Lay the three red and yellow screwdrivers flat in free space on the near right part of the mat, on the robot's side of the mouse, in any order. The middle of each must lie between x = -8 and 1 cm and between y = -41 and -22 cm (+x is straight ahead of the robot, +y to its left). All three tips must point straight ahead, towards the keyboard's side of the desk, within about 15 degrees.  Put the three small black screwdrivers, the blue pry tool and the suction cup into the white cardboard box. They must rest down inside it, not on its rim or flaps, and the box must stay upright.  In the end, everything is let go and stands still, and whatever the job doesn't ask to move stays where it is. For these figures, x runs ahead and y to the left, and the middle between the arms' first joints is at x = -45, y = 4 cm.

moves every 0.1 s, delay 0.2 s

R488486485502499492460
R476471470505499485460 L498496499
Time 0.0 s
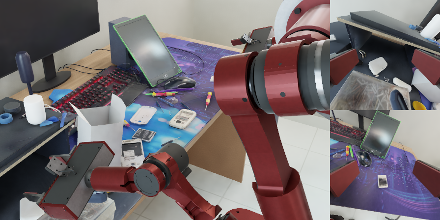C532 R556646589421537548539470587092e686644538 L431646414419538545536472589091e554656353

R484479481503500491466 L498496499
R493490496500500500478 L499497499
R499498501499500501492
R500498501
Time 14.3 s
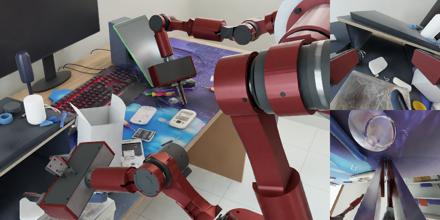C532 R514679550532582452583500556004e564616558 L431646414419538545536472589091e554656353

hold
R500483500
R500465500
R493456491501494506496
R486452482502488512496
R483452479503487514496
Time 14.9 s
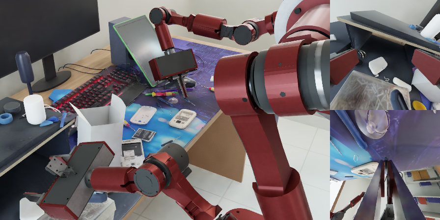C532 R514670550532583453582501557004e564616557 L431646414419538545536472589091e554656353

R483452479503487514496
R484451479502487514496
R484450478502487514496
R483450478503487514496
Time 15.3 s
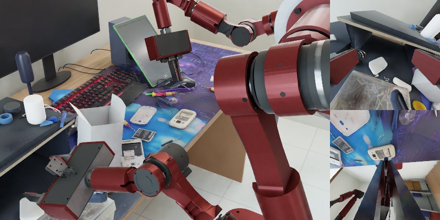C532 R508650541522590462568513572004e560614550 L431646414419538545536472589091e554656353

R483450478503487514496
R484451479503487514497
R484451479503487514496
R491472488501493508497
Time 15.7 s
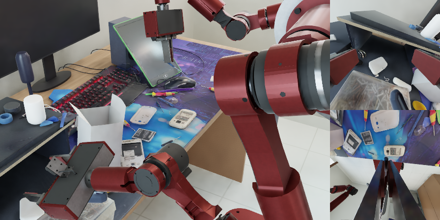C532 R500629532510594469549523584004e554607545 L431646414419538545536472589091e554656353

R498492496e497495493
Re499499494
hold
hold
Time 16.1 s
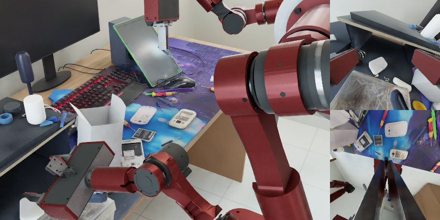C532 R497618528503596471539526588004e551601542 L431646414419538545536472589091e554656353

hold
R495501496501498501497e499499496
R484503486502493506497e498499487
R470504471503488513497e497499476
R458503458504483518497e497499466
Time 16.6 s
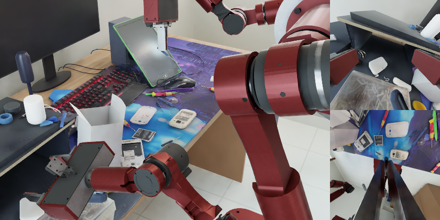C532 R495619526502596472535526590004e551601539 L431646414419538545536472589091e554656353

R451501447507478522497e498497458
R450496439509476524497e500497454
R451490433509475526497e503496451
R455485432510475526497e505495452
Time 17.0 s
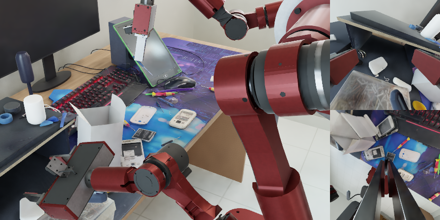C532 R476619507481595477501523597004e550600525 L431646414419538545536472589091e554656353

R462481434511478524497e506494456
R471479441510481520497e507493462
R480482454508485516497e506495471
R490489472504492509497e504498483
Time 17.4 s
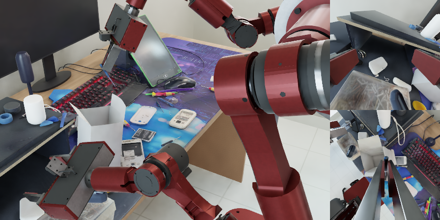C532 R458613480454586480462501592004e552598507 L431646414419538545536472589091e554656353

R497496490501497503497e502499493
hold
hold
hold
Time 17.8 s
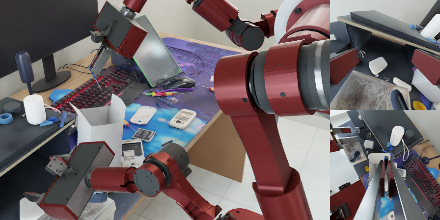C532 R454609470447582479452491587004e553597500 L431646414419538545536472589091e554656353

hold
R498505500500501499497e500499499
R494519500501501497497e500498500
R490536500501501494497e499498501
R489552499501502492497e499497501
R493562497501502491497e499497500
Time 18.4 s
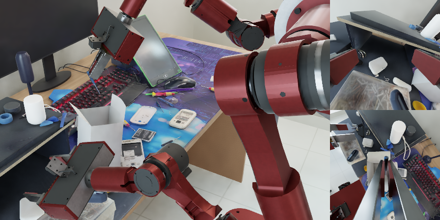C532 R452615470449584480452492587004e553597500 L431646414419538545536472589091e554656353

R499566495501501490497e499497500
R504565493501500490496e498496501
R509558492501499492496e498497501
R510545493501499494496e499498501
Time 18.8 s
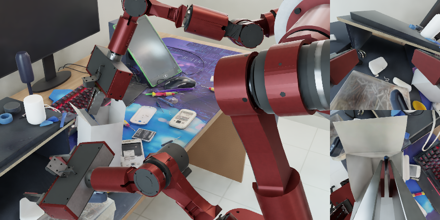C532 R450642469461590483453497588004e553596500 L431646414419538545536472589091e554656353

R508528496501499496496e499497501
R503510499e499497500
hold
hold
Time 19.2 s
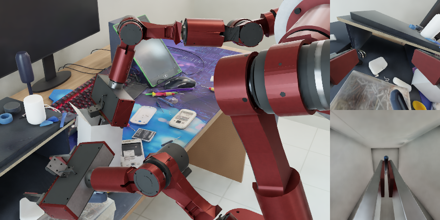C532 R454658466468593483452499588004e552595500 L431646414419538545536472589091e554656353

hold
hold
R500500500500500500514
R500500499500500500509
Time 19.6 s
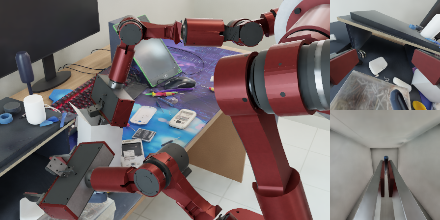C532 R454658466468593483452499588004e552595500 L431646414419538545536472589091e554656353

hold
hold
hold
hold
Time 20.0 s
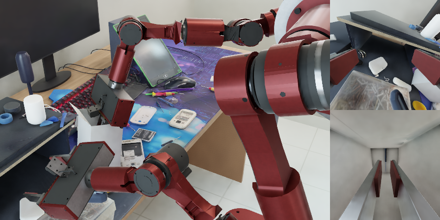C532 R454658466468593483452499588014e552595500 L431646414419538545536472589091e554656353

hold
R500476500
R500453501
R504444503
R510444505
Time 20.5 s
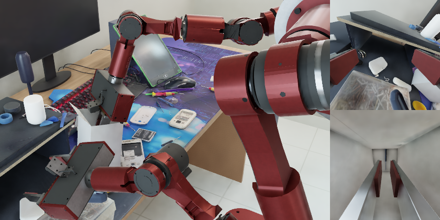C532 R454651466469594483452499588014e552594500 L431646414419538545536472589091e554656353

R523454513496508499506
R534464521492515498506
R538469524491517497500
R538469524491517497500e513514487
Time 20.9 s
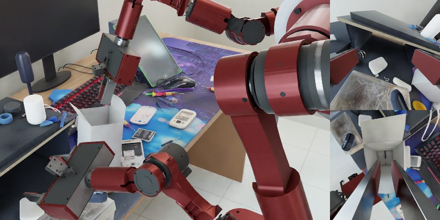C532 R460629471467593482459503591018e553594497 L431646414419538545536472589091e554656353

R522483513487531494500e510503483
R506497502483545490500
R500500499483547489500
R500499498483547489500
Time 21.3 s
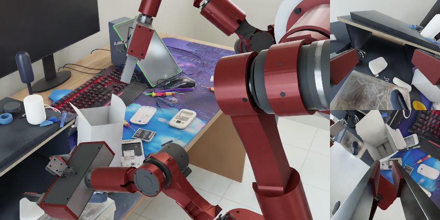C532 R472620478467592480501522598019e558599491 L431646414419538545536472589091e554656353

R500500498483548489500
R500500499483548489500
R501500499483547489500e501497495
R501500499490526494500e498503505 Le500500500
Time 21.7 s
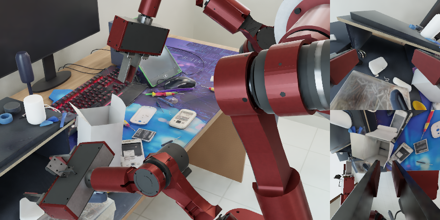C532 R472620478467592480570538561019e560596485 L431646414419538545536472589091e554656353

R500500500491526494500
R500500501492521495500
R500500498498504499500
hold
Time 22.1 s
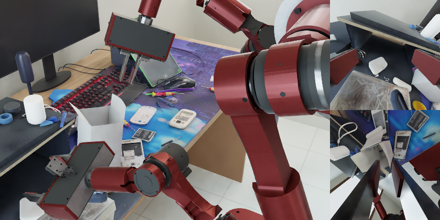C532 R472620478468592479593535513019e561595483 L431646414419538545536472589091e554656353

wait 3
R500504503498502500500e501504502
R501516512494509499500e504515506
R503533521488518498500e509530511
R509548529484524496500e517543514
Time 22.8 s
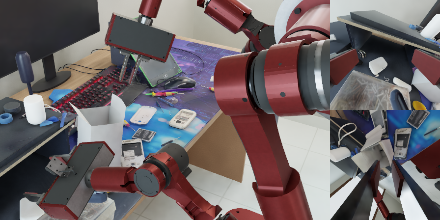C532 R473621479467592478593535507019e562597484 L431646414419538545536472589091e554656353

R518560534482527495500e526552516
R528568534482530495500e538560515
R539569529482529494500e549560511
R547564521484526494500e555554508
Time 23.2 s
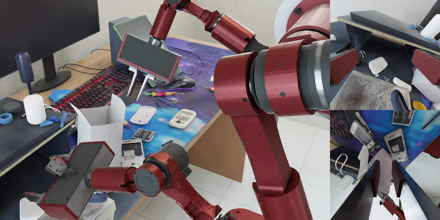C532 R478642491462587469589527464019e571615489 L431646414419538545536472589091e554656353

R552557513486523493500e559547505
R549545507489518494500e555536504
R541532501492513496500e547526501
R525518499495507497500e528513500
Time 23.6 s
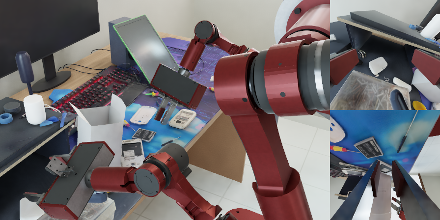C532 R497667499457583465570507429019e592636492 L431646414419538545536472589091e554656353

R511508499498502499500e511505500
R502501500
hold
hold
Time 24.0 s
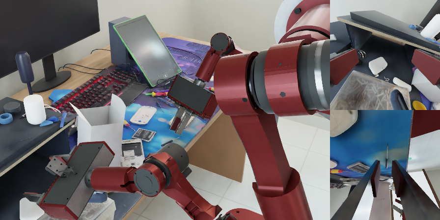C532 R506673498456582464563500423019e603643493 L431646414419538545536472589091e554656353

hold
R500501500
R501502500
R501503500
R501504500500501499500
R501503500
R500503500
R501503500
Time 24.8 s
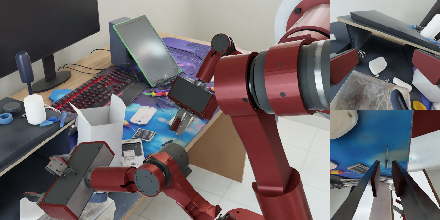C532 R506674499456582464563500422019e604643493 L431646414419538545536472589091e554656353

R501503500
R501503500500501500500
R501503500
R500503500
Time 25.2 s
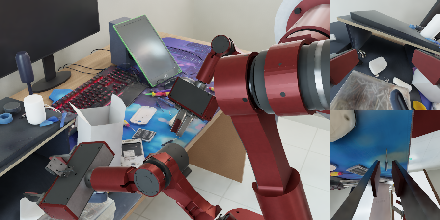C532 R506675499456582464563500422019e605643492 L431646414419538545536472589091e554656353

R500503500
R500504500
R500503500
R500502500
